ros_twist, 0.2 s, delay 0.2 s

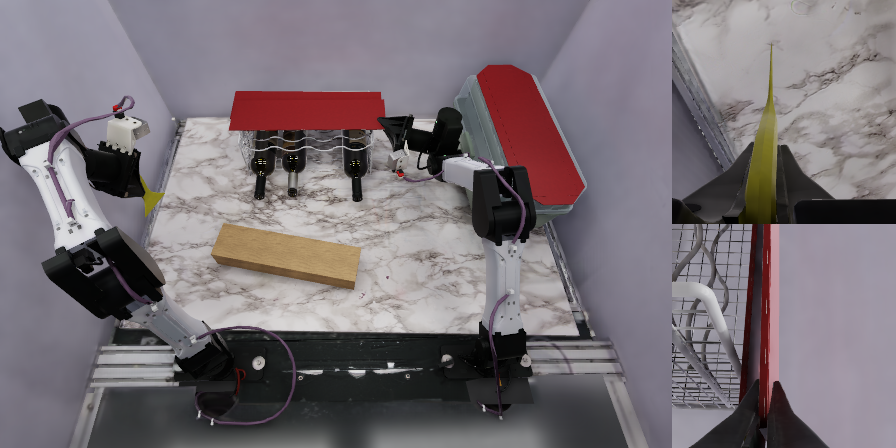R 591 -89 166, 31 95 -2, -3 3 100, 3. L 337 472 227, 49 -22 -84, -41 -91 0, 7. Camera -110 43 852, 49 -1 -87, -1 -100 0

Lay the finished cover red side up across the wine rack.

right_twist: {linear: {x: -0.001, y: 0.002, z: -0.001}, angular: {x: -0.01, y: 0.01, z: 0.01}}
right_gripper: {position: 0.000}
left_twist: {linear: {x: 0.000, y: 0.000, z: 0.000}, angular: {x: 0.00, y: 0.00, z: 0.00}}
left_gripper: {position: 0.000}
